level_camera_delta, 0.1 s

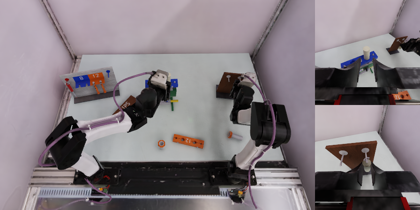R 404 846 614, 26 17 95, 97 0 -26, 24. L 23 700 528, 39 5 92, 92 0 -39, 38. Camera 960, -1 86 51, 100 1 0

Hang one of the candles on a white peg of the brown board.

R500502500500500500514 L507501517500500500499
